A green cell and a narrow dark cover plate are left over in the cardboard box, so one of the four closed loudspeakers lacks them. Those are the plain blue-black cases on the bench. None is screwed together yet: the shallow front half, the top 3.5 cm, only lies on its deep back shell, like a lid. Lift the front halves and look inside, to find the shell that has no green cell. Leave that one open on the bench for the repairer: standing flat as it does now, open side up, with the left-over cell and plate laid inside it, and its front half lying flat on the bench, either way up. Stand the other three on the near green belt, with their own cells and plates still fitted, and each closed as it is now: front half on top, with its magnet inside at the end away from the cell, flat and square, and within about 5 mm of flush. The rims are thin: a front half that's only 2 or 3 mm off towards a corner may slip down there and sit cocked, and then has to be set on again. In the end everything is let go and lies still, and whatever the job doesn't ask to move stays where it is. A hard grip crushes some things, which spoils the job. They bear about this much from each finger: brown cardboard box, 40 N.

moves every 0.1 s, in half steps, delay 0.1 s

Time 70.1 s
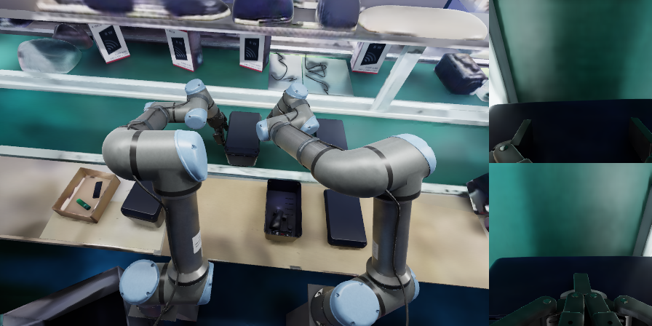C555 R523732442464593504489500401000 L484736445537593497508500600088

R503500532 L519498533
R503500530 L519498531
R503504530 L519502531
R500508528 L518506529
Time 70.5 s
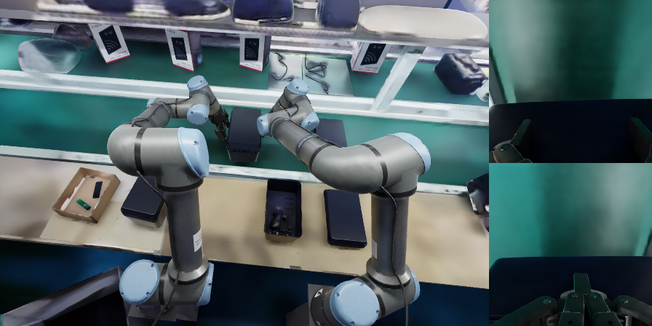C555 R525732448464593504489500401000 L486737451537593497508500600088

R500510528 L517510529
R498516522 L516516523
R497522516 L516522519
R497526514 L513524515
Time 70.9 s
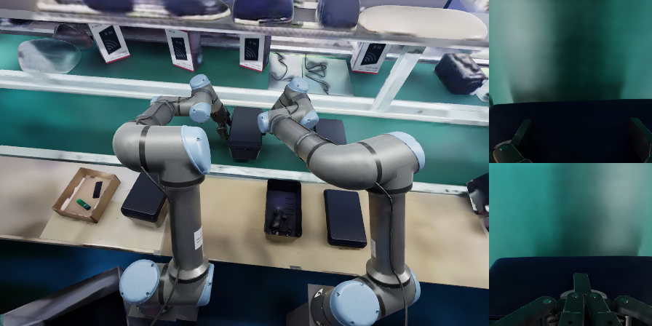C555 R526735452464593504489499401000 L487740455537593497508500600088

R495526510 L511524513
R493528507 L511526507
R492530503 L510528505
R494526501 L510524501
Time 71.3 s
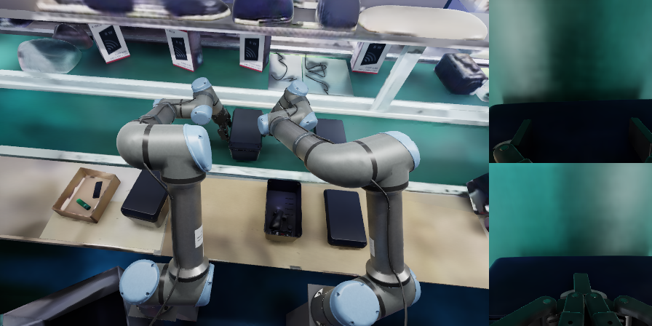C555 R527740454463593504489500401000 L488745457537593497508500600088

R494522499 L510518501
R492518499 L510516499
R494516499 L508514499
R494514499 L506510499
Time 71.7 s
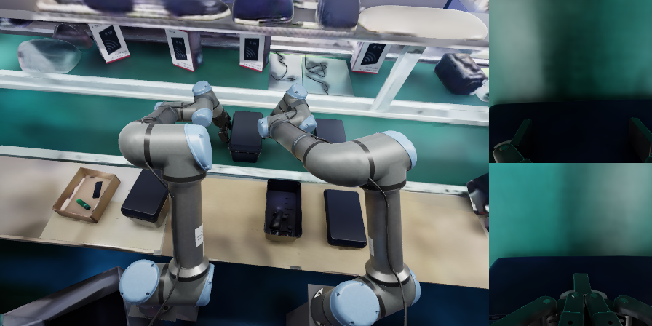C555 R527744454464593504489500401000 L488749457537593497508500600088

R496510498 L506506499
R498508498 L504504502
R500506498 L500502502
R504504498 L496502502
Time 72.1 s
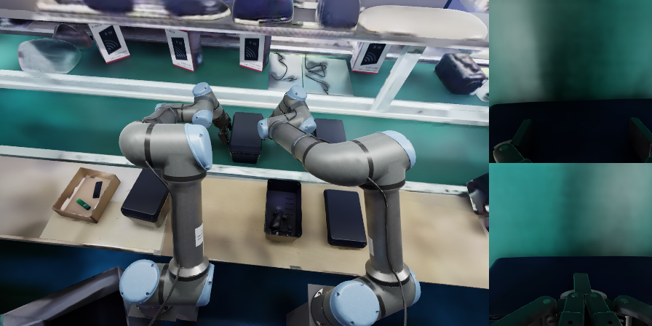C555 R527746454463593504489500401000 L488750457537593497508500600088

R510494499 L488492503
R518484498 L482482504
R522476498 L478474502
R522474498 L478470506
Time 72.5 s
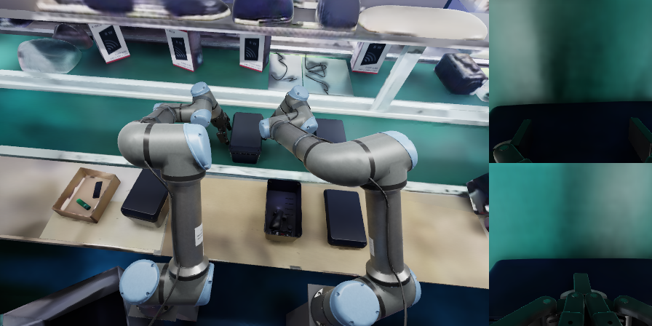C555 R529745454463593503489499401000 L486749457537593496508501600088

R514470499 L484468505
R508468499 L490464505
R504464500 L496460504
R504464502 L494460504
